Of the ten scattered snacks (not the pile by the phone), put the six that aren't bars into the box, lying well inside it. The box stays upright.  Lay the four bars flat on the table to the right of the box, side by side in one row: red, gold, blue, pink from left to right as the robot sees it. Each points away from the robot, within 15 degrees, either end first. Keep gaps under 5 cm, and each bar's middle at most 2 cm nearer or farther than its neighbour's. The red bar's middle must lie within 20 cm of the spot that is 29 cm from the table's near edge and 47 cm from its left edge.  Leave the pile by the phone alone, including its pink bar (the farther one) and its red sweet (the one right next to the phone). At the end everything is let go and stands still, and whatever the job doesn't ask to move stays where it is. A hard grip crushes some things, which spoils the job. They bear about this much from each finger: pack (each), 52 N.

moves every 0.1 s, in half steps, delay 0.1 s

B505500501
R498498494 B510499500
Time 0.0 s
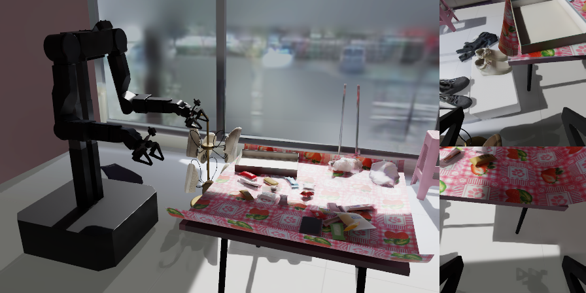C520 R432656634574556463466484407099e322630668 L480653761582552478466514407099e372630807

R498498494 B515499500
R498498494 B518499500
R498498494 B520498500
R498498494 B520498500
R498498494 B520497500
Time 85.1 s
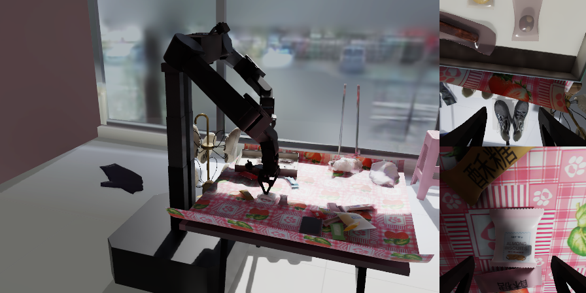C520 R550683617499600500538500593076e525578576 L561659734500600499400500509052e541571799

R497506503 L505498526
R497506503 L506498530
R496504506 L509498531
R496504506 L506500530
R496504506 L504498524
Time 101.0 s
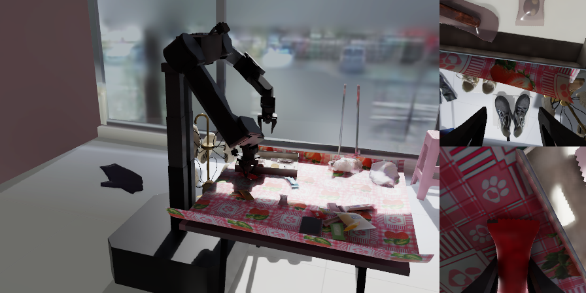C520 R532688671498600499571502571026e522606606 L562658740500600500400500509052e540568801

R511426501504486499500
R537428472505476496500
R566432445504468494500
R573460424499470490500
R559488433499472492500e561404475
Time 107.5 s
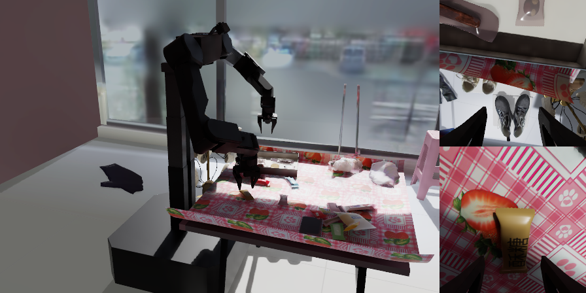C520 R527683622500600501595500530056e491599567 L562658739500600500400500509052e540568801

hold
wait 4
R502512499500504500500
R504522499500508500500
R504518499
R503514501
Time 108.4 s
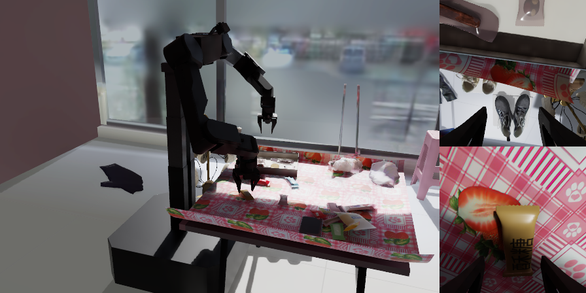C520 R526686620498600500597501526056e491600567 L562658739500600500400500509052e540568801

R508512506
R505514509
R504514511
R501514510
R501512510
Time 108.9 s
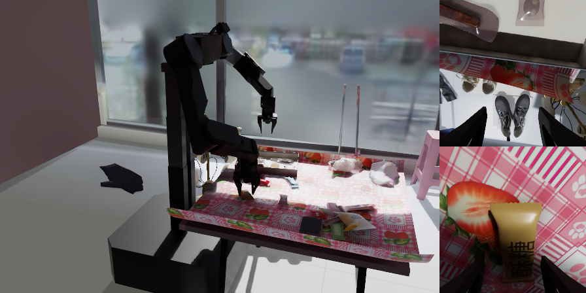C520 R527689619499600500597500525056e491601568 L562658739500600500400500509052e540568801

R501508510
R502506512500498500495
R502506512500498500495
R502504512502498499492
R502502512502498499492
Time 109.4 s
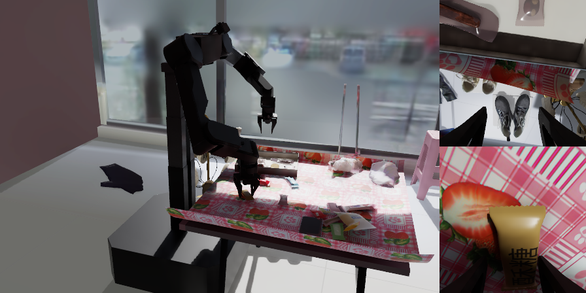C520 R527691619499600501597501525046e491601568 L562658739500600500400500509052e540568801

R501500508500498500492
R501500508500498500492
R501500510500498500492
R501500510500498500492
R502500506502498499492
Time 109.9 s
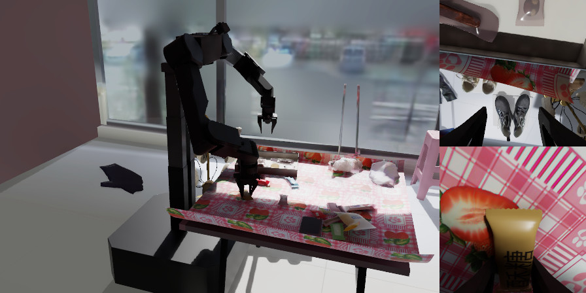C520 R527691620499600501597500525032e492602569 L562658739500600500400500509052e540568801

R501500502500500500492
R499498498498500501492
R499500498500500500495
R499500498500500500495
R499500498500500500506
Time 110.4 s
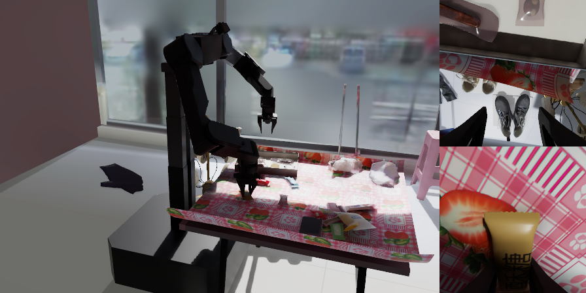C520 R528691621499600501597500526029e492602569 L562658739500600500400500509052e540568801

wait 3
R500482500
R500464500
R510448509501494497500
R518442509503488497500
R531450517502476495500
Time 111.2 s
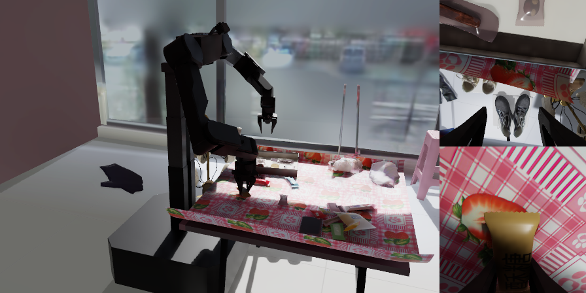C520 R525686622496600501595504531030e493600568 L562658739500600500400500509052e540568801

R540460518502468493500
R538472525500464494500
R533478539502462495500
R536482543502462495500
R535484534501462496500
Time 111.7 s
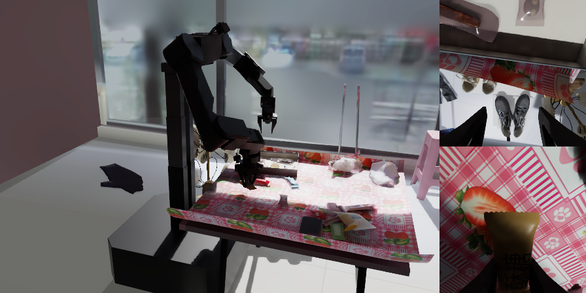C520 R531681627497600500580502560030e504596571 L562658739500600500400500509052e540568801

R535486532501462496500
R534488531501462496500
R534490531501462496500
R532492531501462496500
R532496531501462496500
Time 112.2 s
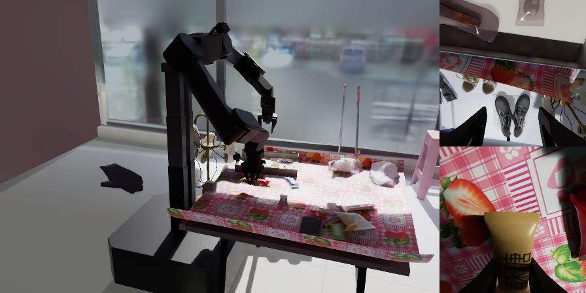C520 R535681634497600501559501581030e518591578 L562658739500600500400500509052e540568801

R531500527499462496500
R529508522499464496500
R527514518499466496500
R521508505497480497500
R517508500497494497500
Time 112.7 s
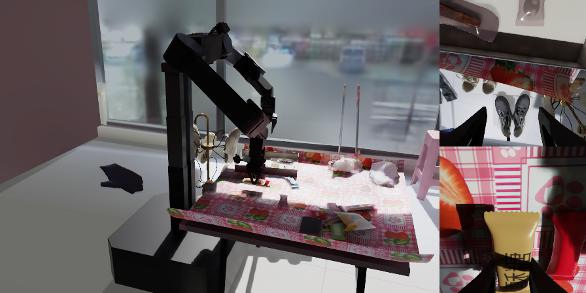C520 R539685639497600501534500594029e529586587 L562658739500600500400500509052e540568801

R517512500
R515516501
R510514505
R503512508
R501512508e491518503
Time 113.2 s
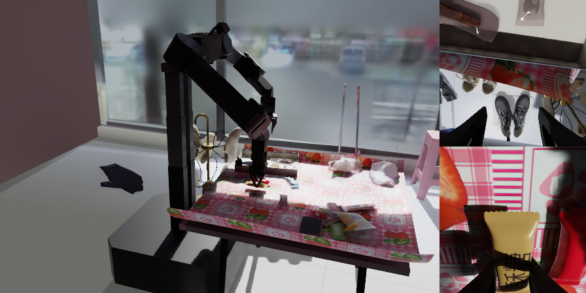C520 R541688639498600500534501594029e530586589 L562658739500600500400500509052e540568801

R503512508e489518504
R500514511
R506506504
R508500506
R507496508
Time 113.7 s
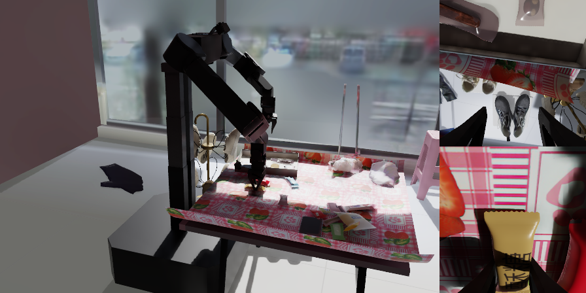C520 R540691638498600499534501594030e529589590 L562658739500600500400500509052e540568801

R507496508
R507496508
R507496508
R505496507
R504498505
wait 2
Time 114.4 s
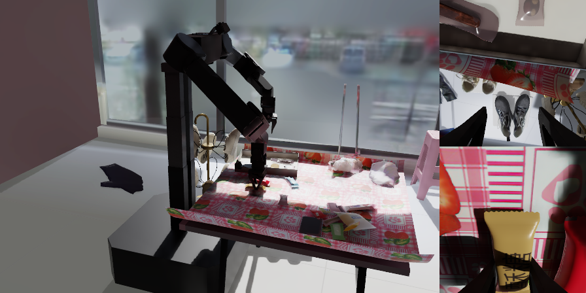C520 R541691639498600500533501594029e529589590 L562658739500600500400500509052e540568801

hold
R501500502500500500515
R500500500500500500515
R498500501500500500510
hold
hold
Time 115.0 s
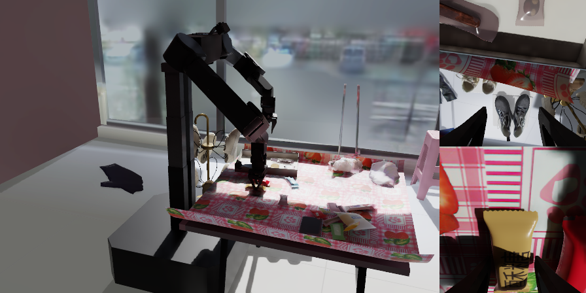C520 R541691640498600500533501594043e529589590 L562658739500600500400500509052e540568801

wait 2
R500480500
R500464500
R513450506502506499500
R530442502501514497500
R551452501501526496506
R556466508501534497506
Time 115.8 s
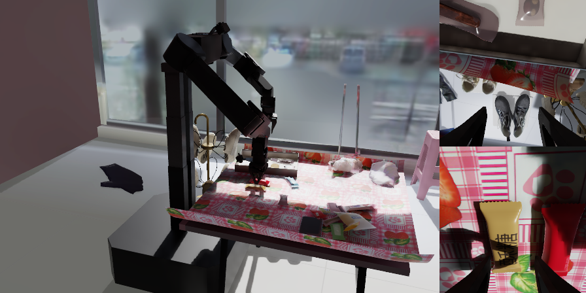C520 R544682642499600500541501591046e529588589 L562658739500600500400500509052e540568801

R559484511502538499507
R553498511501538502505
R551502518501536502506
R555500517502538499500
R555502513501540502500
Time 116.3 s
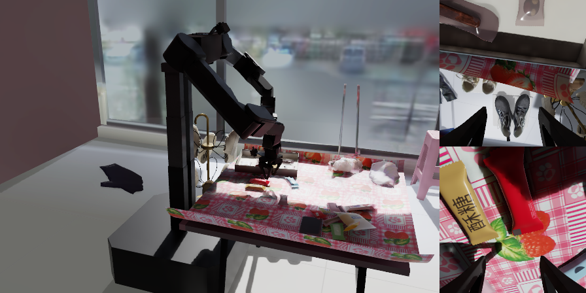C520 R560679645500600500571500571055e528593594 L562658739500600500400500509052e540568801

R551504512501540504500
R553502513501538502500
R551502514503538501500e517500536
R549506513501538502500e521494537
R552504499496534501500
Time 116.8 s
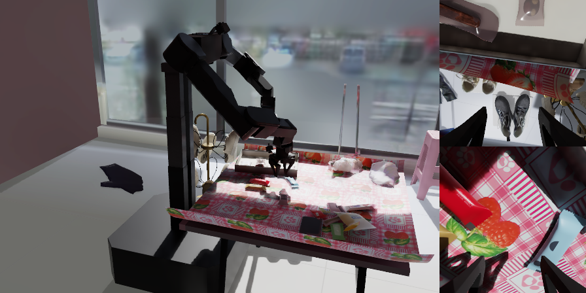C520 R570681649499600500588501548055e529596601 L562658740500600500400500509052e540568801

R542496500500524500500
R535496498500520500500
R534498499498520501500
R533498503500520500500
R529496505502516499500
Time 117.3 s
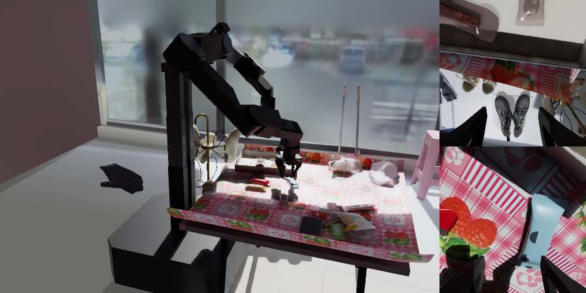C520 R577682651499600501595501530055e532597608 L562658740500600500400500509052e540568801

R523494498499512498500
R520498495497512499500
R520500502502516499500
R517502505502518499500
R513506502500518500500
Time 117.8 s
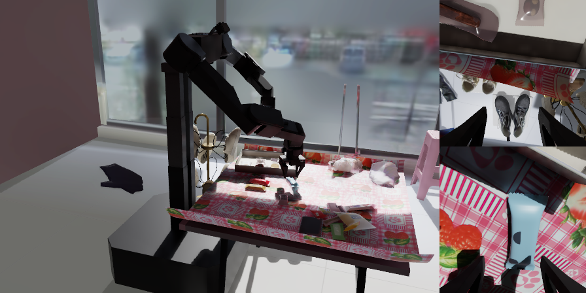C520 R582683651500600500598500518055e533597611 L562658740500600500400500509052e540568801

R507504502501510502500e510492509
R499502503e508492506
R502498495
R507494495
R507494495
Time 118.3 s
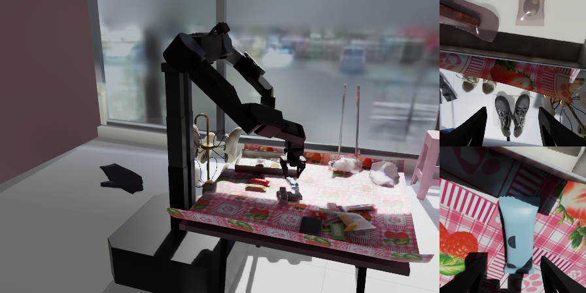C520 R581684651499600501599501514055e533596613 L562658740500600500400500509052e540568801

R507494495
R508492497
R506494498
R504496501
hold
hold
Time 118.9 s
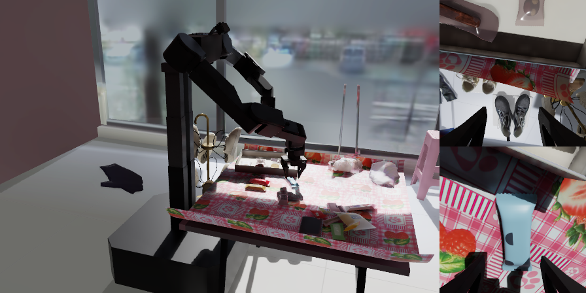C520 R582684651499600500599501513055e534596613 L562658740500600500400500509052e540568801

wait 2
R502510506
R503520509500502500500
R499516503
R497514497
R497518492
R497520491
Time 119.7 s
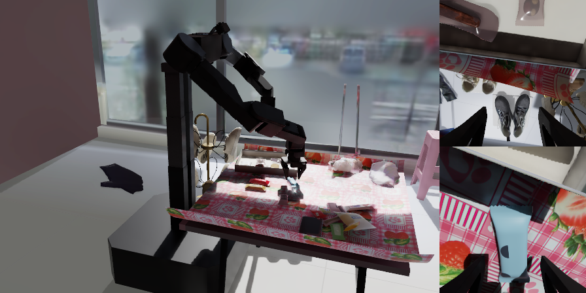C520 R583687653499600502599500512055e535595617 L562658740500600500400500509052e540568801

R499516496
R499514496
R498512494
R500510494
R500508494498500501495
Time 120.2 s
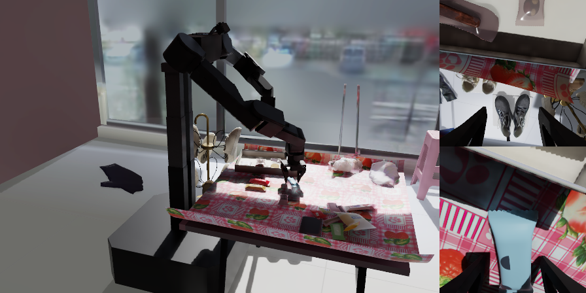C520 R583691653499600502599501512055e536595620 L562658740500600500400500509052e540568801

R501504496498500501495
R501502496497500499492
R502500493497500499492
R499502496500500500492
R499502496500500500492
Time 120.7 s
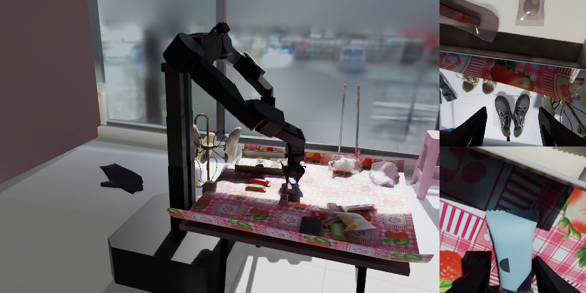C520 R583691653499600501599501512041e537595621 L562658740500600500400500509052e540568801

R499500496500498500492
R499500496500500500492
R499500498500500500492
R498500501500500500492
R498502501500500500492
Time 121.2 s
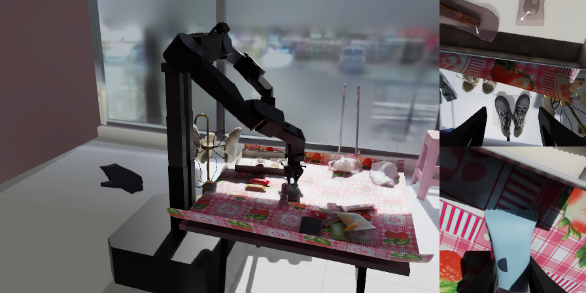C520 R583691652499600501599501512028e537595621 L562658740500600500400500509052e540568801

R498502501500500500495
R498500501500500500495
R497500499500500500506
hold
hold
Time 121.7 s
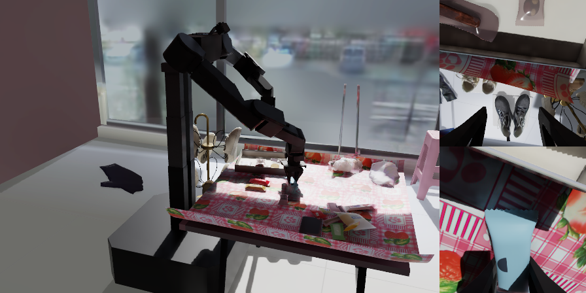C520 R583691653500600501599500512028e536595620 L562658740500600500400500509052e540568801

hold
hold
R497482499
R497462499
R497444503504492499500
R491436505506482498500
